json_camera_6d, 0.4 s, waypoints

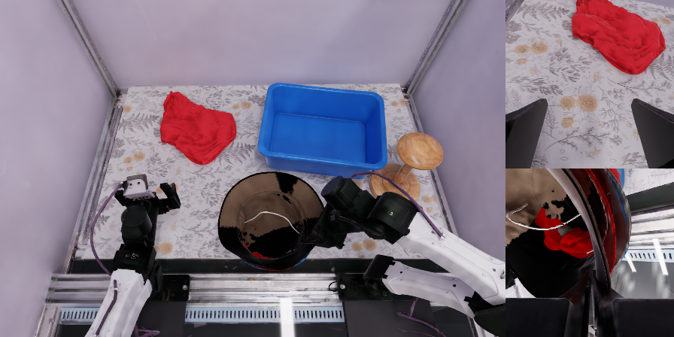R 136 172 813, -42 26 87, 77 61 19, 1. L -280 57 960, -7 -77 63, 98 -16 -9, 92. Camera 976, -2 -51 -86
{"right": {"position": [0.136, 0.172, 0.813], "rotation": [0.481, -0.748, 0.458, 0.771, 0.609, 0.186], "gripper": 0.001}, "left": {"position": [-0.280, 0.057, 0.960], "rotation": [-0.173, -0.615, -0.769, 0.982, -0.163, -0.091], "gripper": 0.092}}

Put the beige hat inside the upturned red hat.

{"right": {"position": [0.135, 0.178, 0.835], "rotation": [0.496, -0.744, 0.447, 0.755, 0.624, 0.202], "gripper": 0.000}, "left": {"position": [-0.280, 0.057, 0.960], "rotation": [-0.173, -0.614, -0.770, 0.982, -0.163, -0.091], "gripper": 0.092}}
